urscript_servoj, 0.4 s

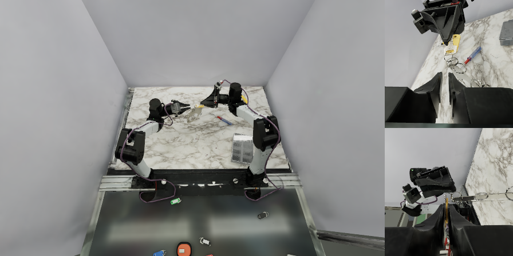R joints 15 110 77 23 -64 71, 405 -21 252, 18 98 -7, 16 -10 -98, 3. L joints -14 95 52 51 62 19, 385 65 239, 24 -97 5, -87 -24 -43, 9. Camera -169 50 952, 50 -1 -87, -1 -100 0
servoj([0.2689, 1.9126, 1.3483, 0.3996, -1.1208, 1.2347]) # right
rq_move(245) # right
servoj([-0.2479, 1.6633, 0.9022, 0.8937, 1.0847, 0.3267]) # left
rq_move(228) # left

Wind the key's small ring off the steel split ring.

rq_move(255) # right
servoj([-0.2454, 1.6666, 0.8965, 0.8939, 1.0866, 0.3163]) # left
rq_move(229) # left
